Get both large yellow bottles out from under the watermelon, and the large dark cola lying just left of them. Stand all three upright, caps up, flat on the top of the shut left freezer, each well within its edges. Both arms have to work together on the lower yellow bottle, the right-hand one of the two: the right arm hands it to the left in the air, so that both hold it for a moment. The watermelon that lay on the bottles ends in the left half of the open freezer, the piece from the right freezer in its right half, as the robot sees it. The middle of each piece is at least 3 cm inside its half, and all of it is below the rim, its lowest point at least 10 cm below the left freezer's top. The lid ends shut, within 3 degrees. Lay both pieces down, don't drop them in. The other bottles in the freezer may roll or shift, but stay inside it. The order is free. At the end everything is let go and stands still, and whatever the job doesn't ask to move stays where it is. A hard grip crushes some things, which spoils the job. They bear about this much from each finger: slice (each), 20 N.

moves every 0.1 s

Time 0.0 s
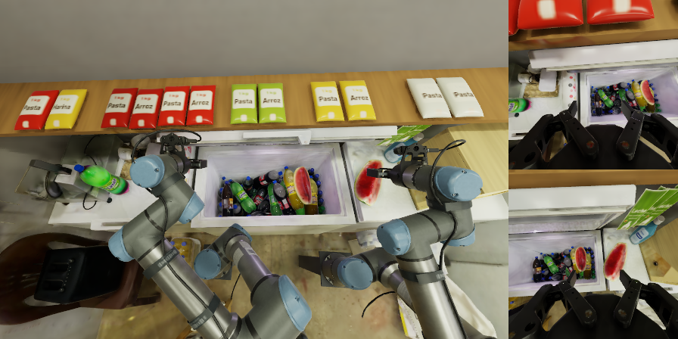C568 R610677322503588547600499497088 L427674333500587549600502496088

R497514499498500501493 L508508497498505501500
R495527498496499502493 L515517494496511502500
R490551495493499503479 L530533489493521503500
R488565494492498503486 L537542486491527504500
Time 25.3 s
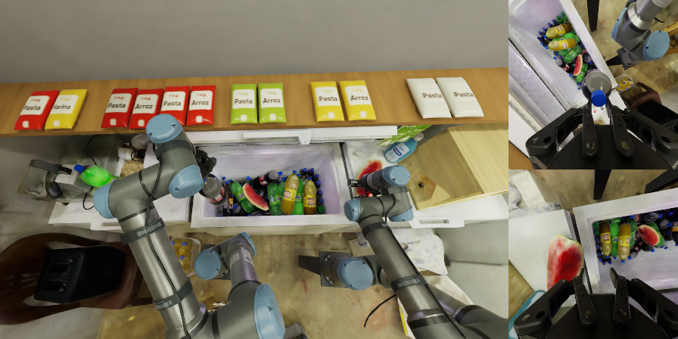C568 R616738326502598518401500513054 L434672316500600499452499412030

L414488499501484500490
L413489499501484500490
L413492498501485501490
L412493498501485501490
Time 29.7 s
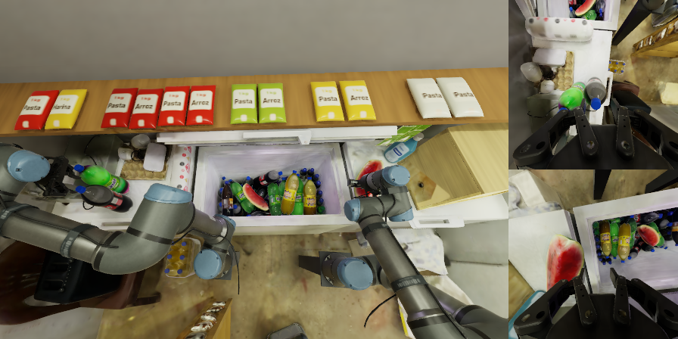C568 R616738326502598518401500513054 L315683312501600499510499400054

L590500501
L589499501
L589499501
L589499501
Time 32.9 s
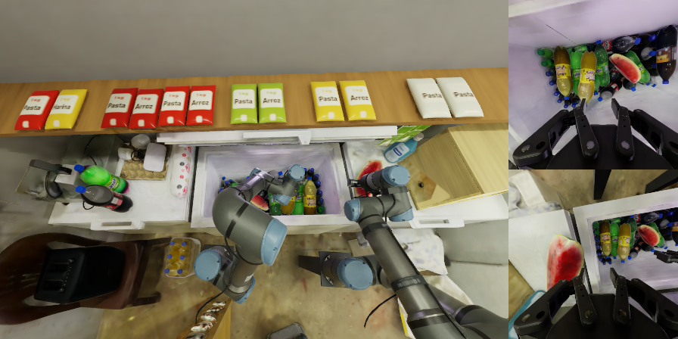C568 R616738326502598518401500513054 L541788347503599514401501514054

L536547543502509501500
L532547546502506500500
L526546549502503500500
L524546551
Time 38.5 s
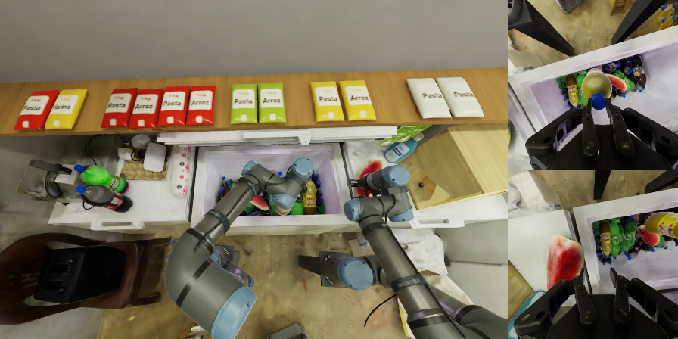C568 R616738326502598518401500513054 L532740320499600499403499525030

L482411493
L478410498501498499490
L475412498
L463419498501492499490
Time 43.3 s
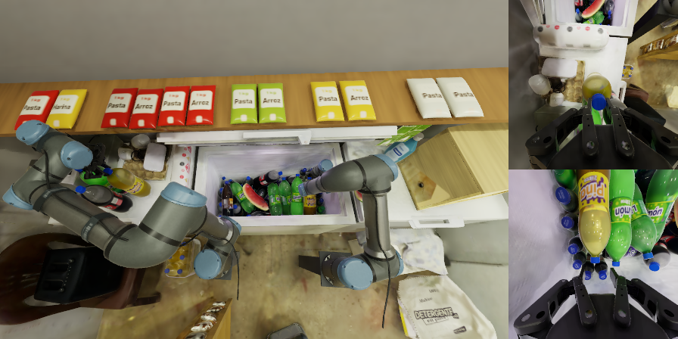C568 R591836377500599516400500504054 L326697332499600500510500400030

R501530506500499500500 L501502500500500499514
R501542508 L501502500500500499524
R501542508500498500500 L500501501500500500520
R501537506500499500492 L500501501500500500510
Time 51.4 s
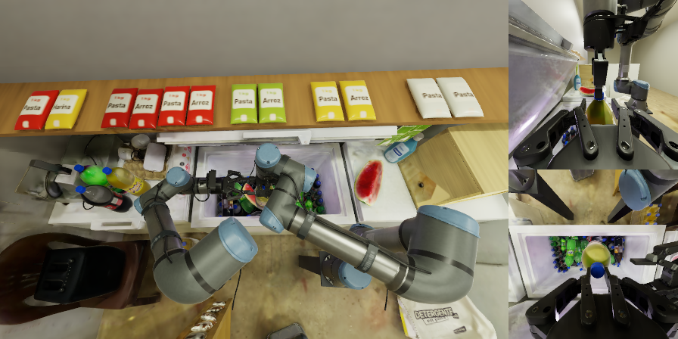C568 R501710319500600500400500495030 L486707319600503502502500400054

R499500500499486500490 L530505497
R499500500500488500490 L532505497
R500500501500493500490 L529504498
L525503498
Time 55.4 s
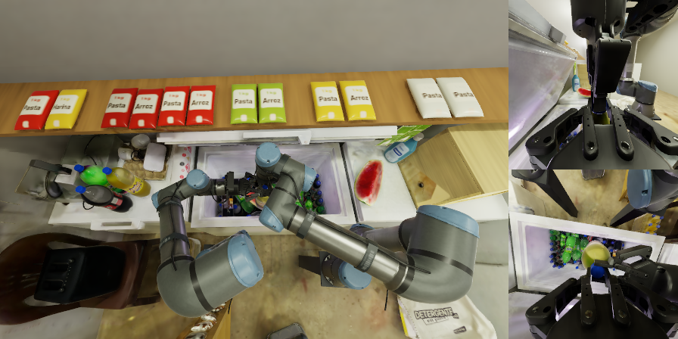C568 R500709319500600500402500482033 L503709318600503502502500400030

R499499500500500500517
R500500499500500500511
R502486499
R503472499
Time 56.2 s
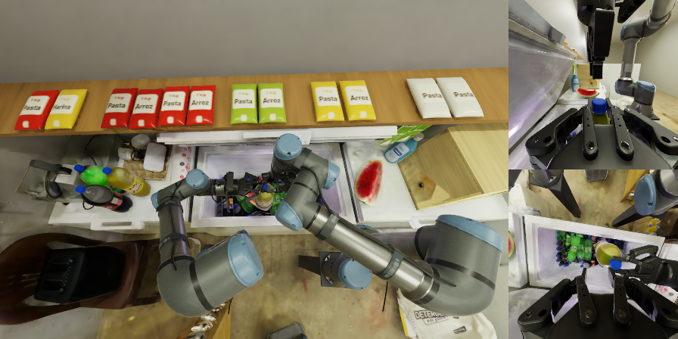C568 R518698319499600500402499482047 L501709317600503501501499400030

R592512501500501499500 L458489500
R591511501500502500500 L452487500
R591512501500508500500 L443484498501498500490
R590514501499512500500 L440482497501497500490
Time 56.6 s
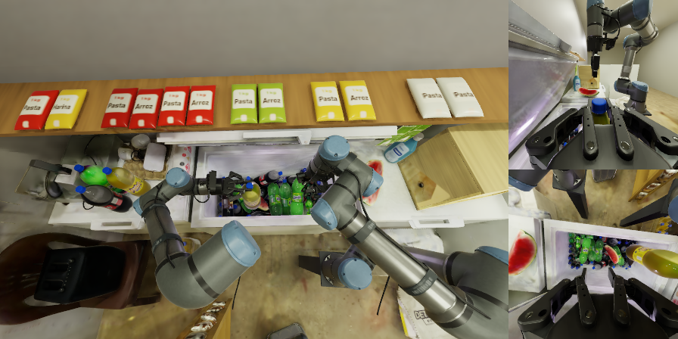C568 R551702320499600501401499488047 L483704317600503502502500400030

R588516501499522500506 L429477495500495500490
R586517502499528500506 L422474494500494501490
R576517501499534500510 L416472492500493500490
R567517501498536500500 L417472492500493500490
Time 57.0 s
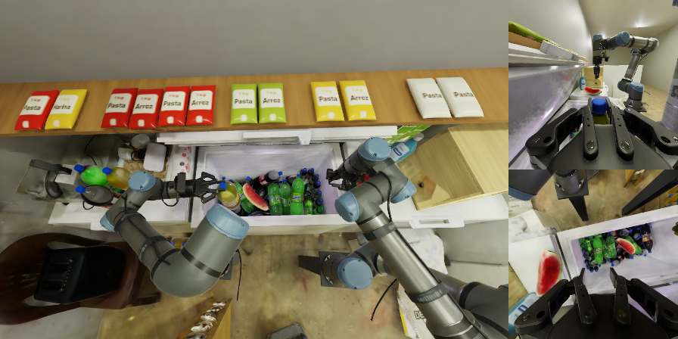C568 R579707321499600501402499518053 L458696315600504509509500400030

R559516501498537500508 L417472492500493500490
R559516501498537501500 L417472493500493500490
R558517501499537501508 L416475493500493500490
R557517501499537501500 L415477494500492500490
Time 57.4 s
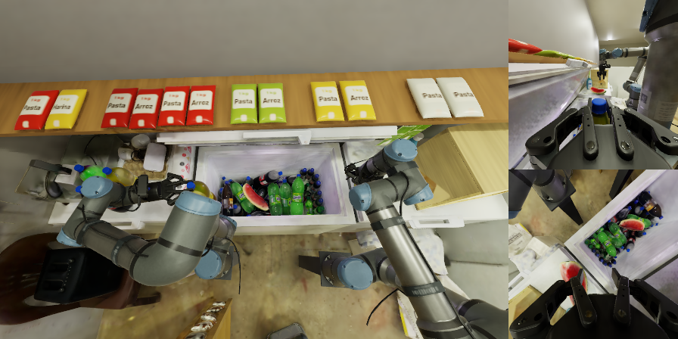C568 R603712322498600500425498566063 L423685312598504519519500402030

R557517501498537500508 L416483496500492500490
R557517501498537500505 L418486498500492499490
R557517501498537501509 L420492500500492499490
R557516502499537501505 L420494501500491500490
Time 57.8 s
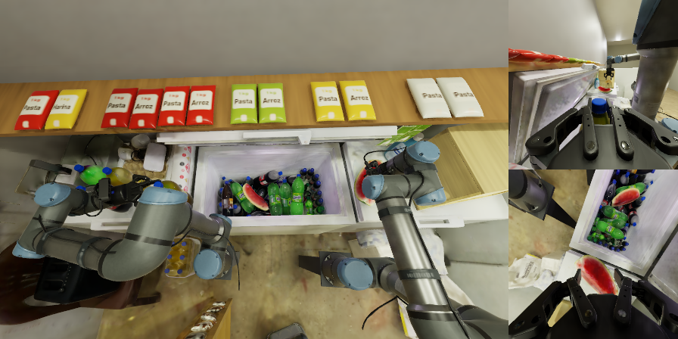C568 R622717323498600500458499591069 L397680312596503527527500404030

R560519503499537501509 L420498502500491500490
R563521504499536500500 L420499503500491500490
R563528507499529501506 L423501503500491499490
R561532510499522501500 L427501503500491499490
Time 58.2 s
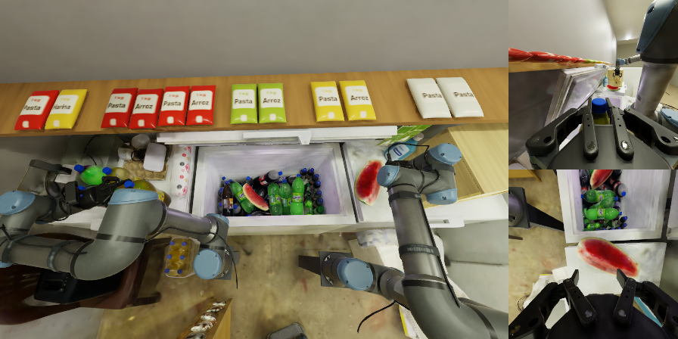C568 R648725325497600501505499600079 L364680313592503539539500408030

R556537513499513501500 L450513502500494499490
R553539514499509500500 L470524501500496500490
R550541516499504500500 L491530500
R550542516 L496528499
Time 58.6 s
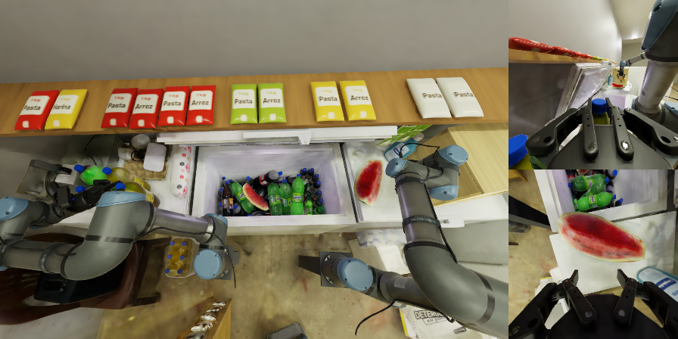C568 R667739331497600501516499599080 L353689313590503544544500410030

R540535513 L500521499
R532529510 L500515499
R515516504 L500510499
R506509501 L500510500
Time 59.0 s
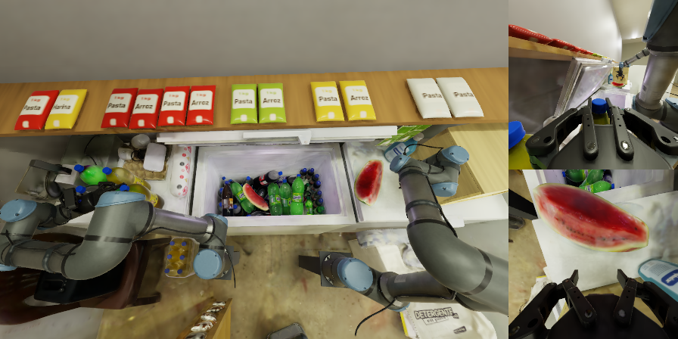C568 R678747335497600501516499599080 L353694313590503544544500410030

R499503498 L499507500
R499502498 L499503500
R499502498
R499503498
R499502498
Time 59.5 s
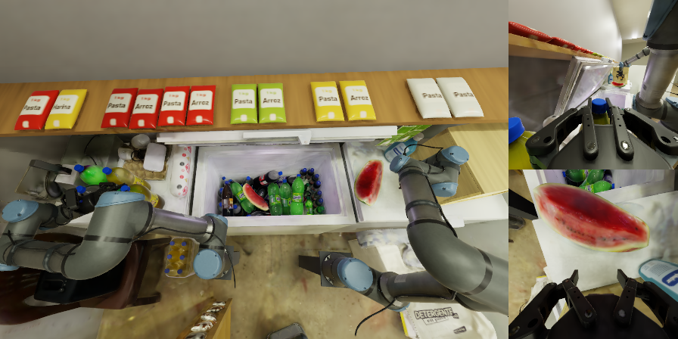C568 R678747335497600501516499599080 L353695313590503544544500410030

R499502499
hold
hold
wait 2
R501512501500498502500 L500500499500500500515
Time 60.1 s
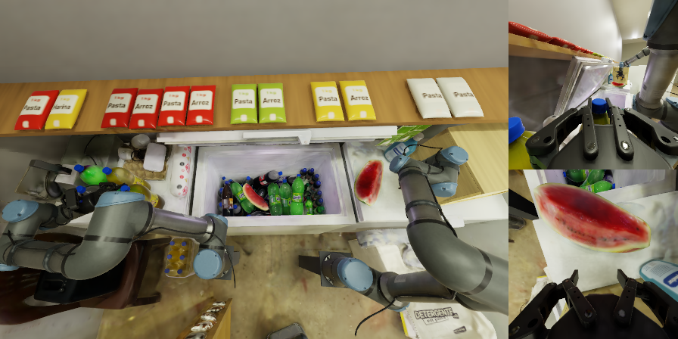C568 R678748335496600501516500599080 L353695313590503544544500410030

R502524502500497505500 L500500499500500500515
R504535503501496507500 L500499500500500500525
R504536504501496507500 L500499500500500500521
R503533504501496505500 L497487498498502505510
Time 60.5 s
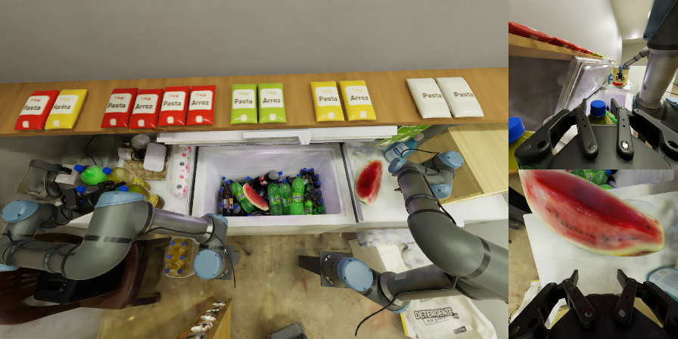C568 R679760336489599501511500599080 L353695313590504544544500410053

R500530502500497504500 L494476496495504511500
R499525501 L498460495492507520500
R497524501 L504453494490509525500
R496522501 L536467498491509526500
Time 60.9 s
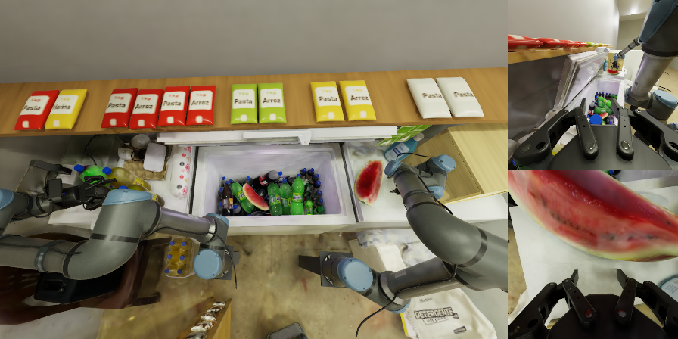C568 R678770336486599501509501600080 L353682311589530534536501407054

R495522501 L564486502492509524500
R492515501 L588501505494509522500
R490508501 L589502505495509522500
R488502502 L591505505495509521500
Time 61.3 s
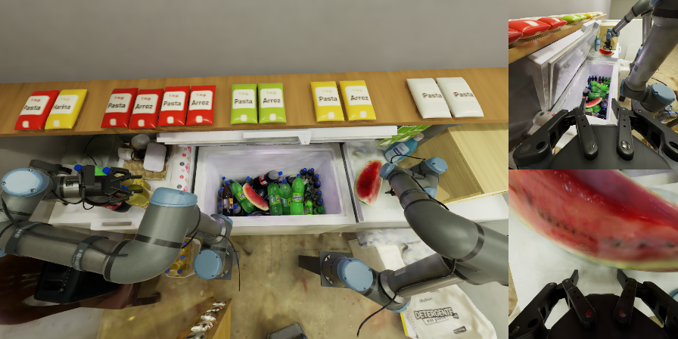C568 R675775336486599500509501600080 L383681313580557521524502403054

R489500502 L590506506495508521500
R489499502 L590509505496508519500
R489499502 L589512505497507517500
R490499503501499501500 L588516505498506514495
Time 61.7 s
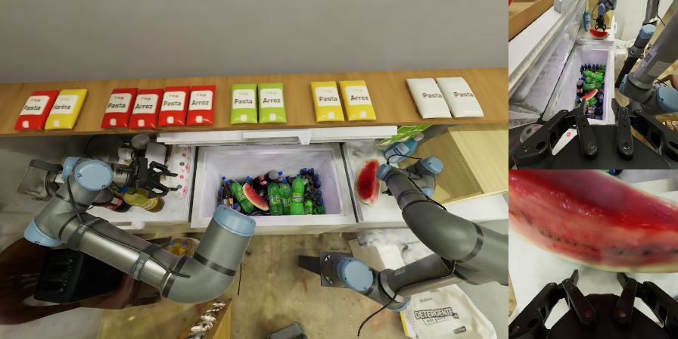C568 R671775337486599500509501600080 L416685315566575511515502401054

R490499503501497502500 L588519505498505513495
R493498504501494504500 L588523505499504511491
R494498505500492505500 L587526504499504509495
R497498506500492506500 L586529504500503507491
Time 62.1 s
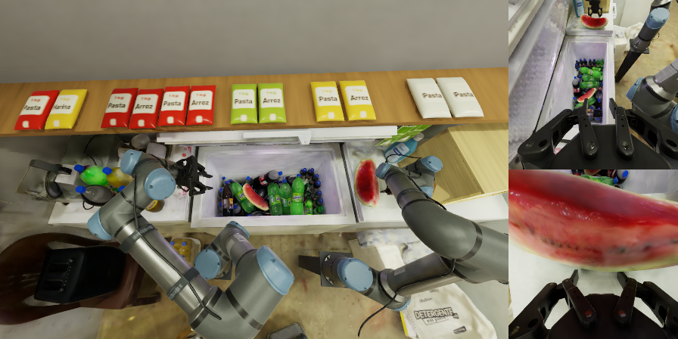C568 R669775338481598500501501600080 L448693317555583507509502400045

R497499504500493507500 L584531504501502505494
R497499503500494507500 L584533504502502504489
R496499503500495507500 L584534504502502503494
R497499502500497504500 L585534504501502503489
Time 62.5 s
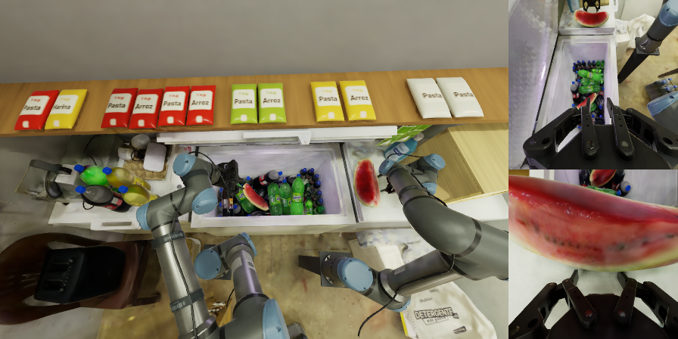C568 R667775339473596498494501600080 L479706319551586507506504400035

L583534504501501503494
L583535504501501503489
L583535503501502504494
L584535503501502504489
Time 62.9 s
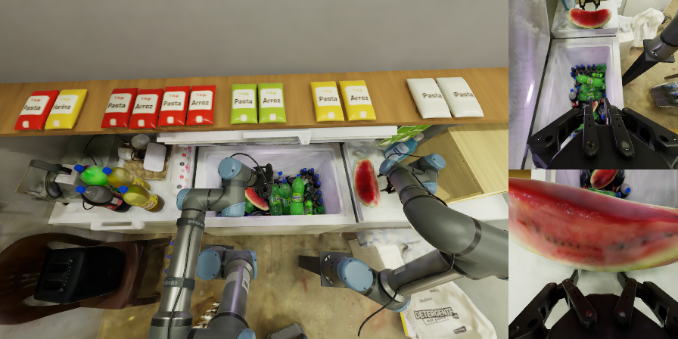C568 R667775339473596498493500600080 L510718320547588508505506400024

L584536503501502503494
L583537504501501503491
L582537506
L580535508500500502493
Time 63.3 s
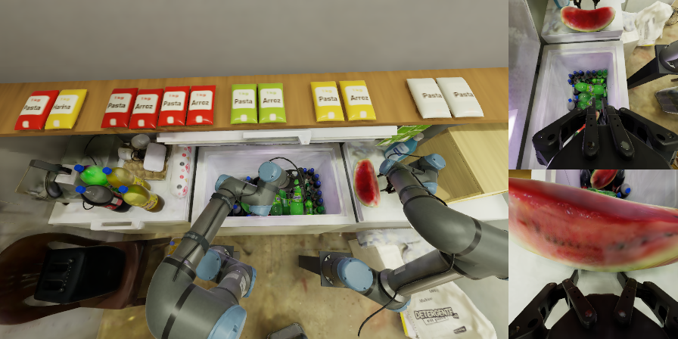C568 R667775339473596498493500600080 L540732322544589508503507400015

L578535509499500502500
L575534510499500502495
L573534511
L570534511499500501500
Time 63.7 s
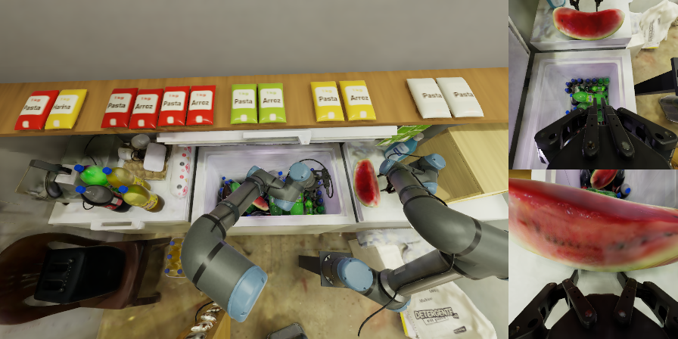C568 R667775339473596498493500600080 L568744326542590507503506400010

L571534512498499501500
L571535513497499500500
L570535514497498500500
L570536514
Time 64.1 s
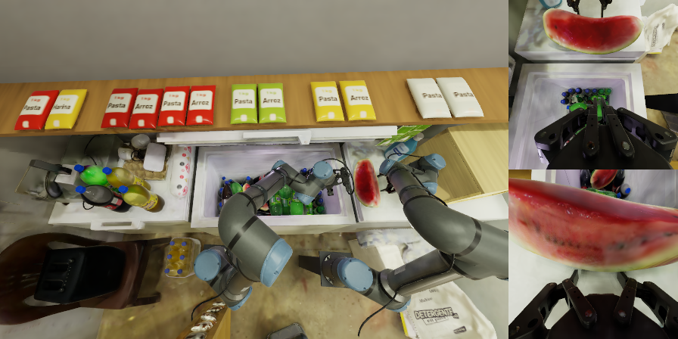C568 R667775339473596498493500600080 L594757331542591505505503400010

L570535514498498500500
L564533512
L559529511497499500500
L549522507
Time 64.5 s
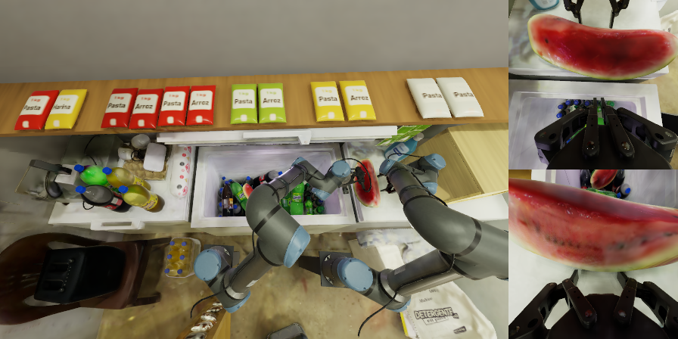C568 R667775339473596498493500600080 L615768336542591503506501400010

L542516504
L531510501
L523506501
L515503500
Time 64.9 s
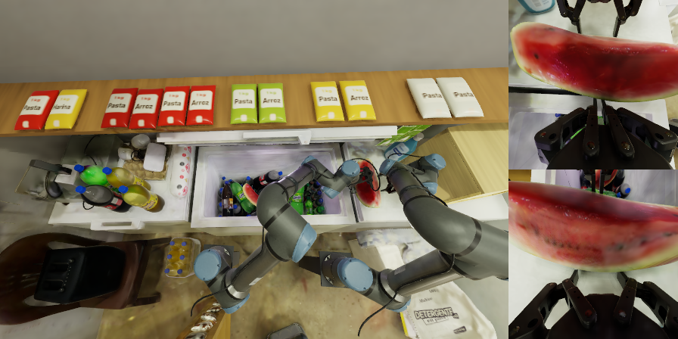C568 R667775339473596498493500600080 L628772337542591502507500400010

L514500500
L508500500
L504499499
hold
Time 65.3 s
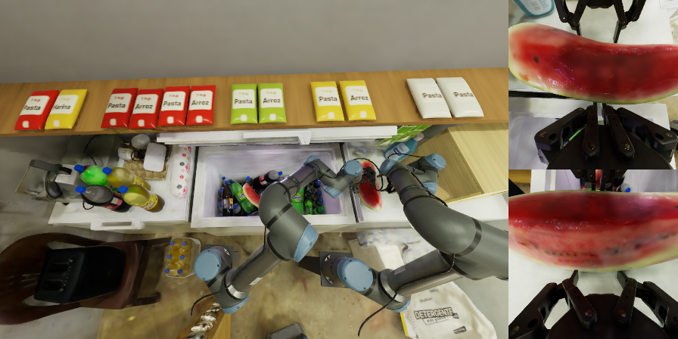C568 R667775339473596498493500600080 L631773337542591502507500400010

hold
hold
hold
L502499499
R498500500 L502499500
L502499500
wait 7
L502500501
L502500501
L502500501
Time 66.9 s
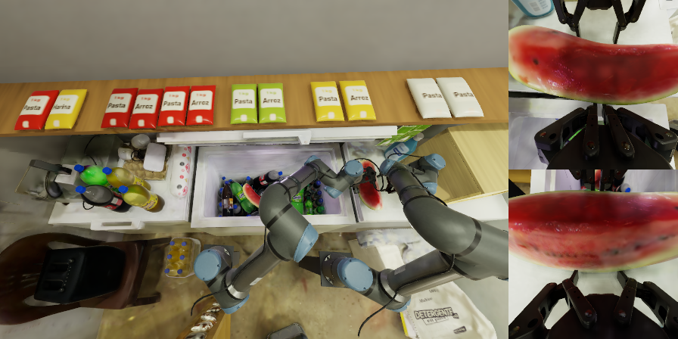C568 R667775339473596498493500600080 L631772337542591502506500400010

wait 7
R498500500
R498500500 L502500500
R498498500 L502499500
R498497500 L502497500
R498495500 L502495500
R498494500 L502493501
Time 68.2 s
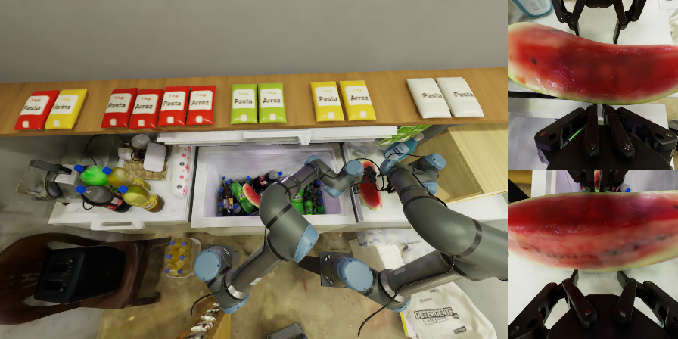C568 R667774339473596498493500600080 L631772337541591502506499400010

R499492500 L502489501
R499491500 L501487501
R500494501 L501491501
R500497501 L501495501
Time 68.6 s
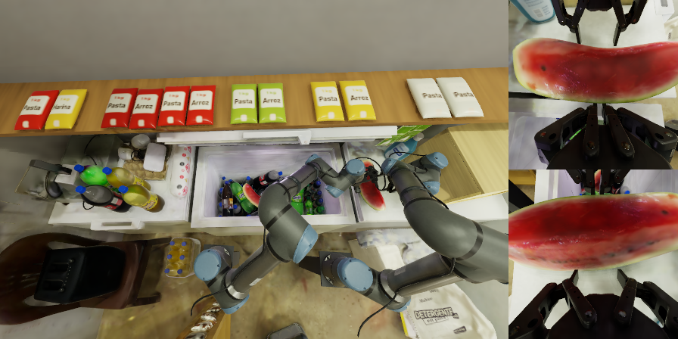C568 R666771339473596498493500600080 L632769337542591502506500400010

hold
hold
hold
hold
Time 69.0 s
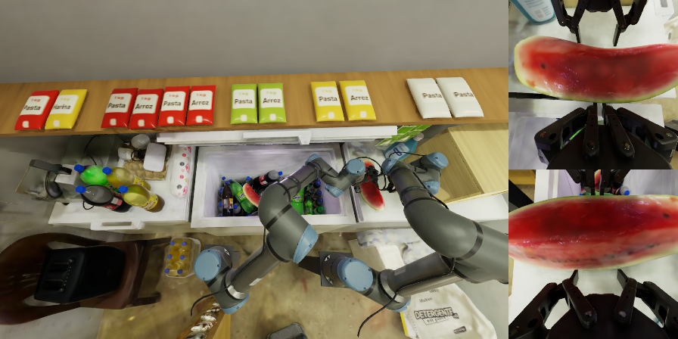C568 R666771339473596498493500600080 L632769337542591502506500400010

hold
hold
R502500500 L499500500
R503500500 L499501500
R503500500
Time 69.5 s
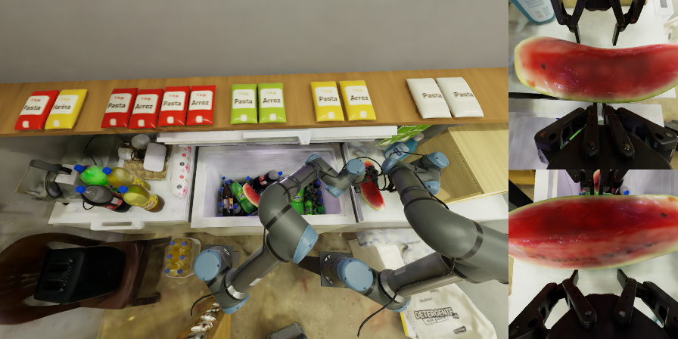C568 R667771340473596498493500600080 L632769337542591502506500400010

R503501499 L498502500
R503501499 L498502500
R503502499 L498502500
R503502499 L498501501
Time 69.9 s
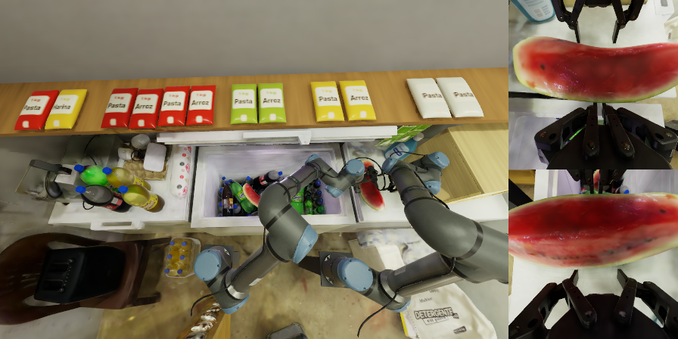C568 R668771340473596498493500600080 L631769337542591502506500400010

R502503499 L498502501
R502503499 L497502500
R502503499 L498503500
R503504499 L497503500
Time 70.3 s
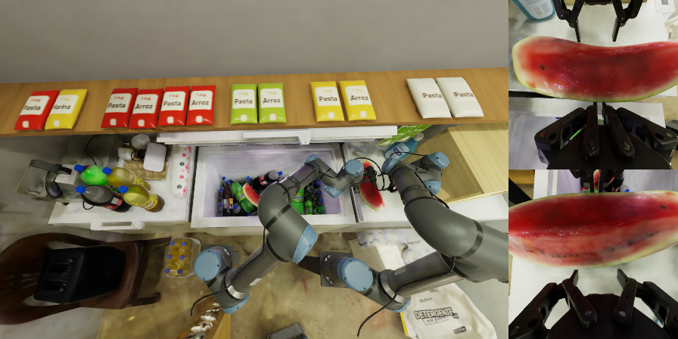C568 R668771340473596498493500600080 L631770337542591502506500400010

R502503499 L498502501
R502503500 L497503500
R501502500 L498502500
R501503499 L498502500
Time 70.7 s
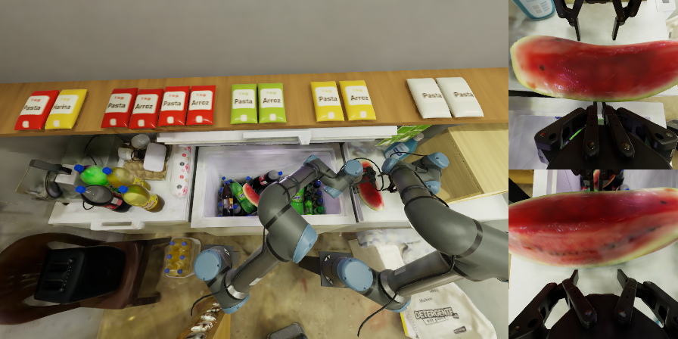C568 R669772340473596498493500600080 L630771337542591502506500400010

R501503499 L498502501
R501504499 L497502501
R501504499 L497503500
R501504498 L497503500
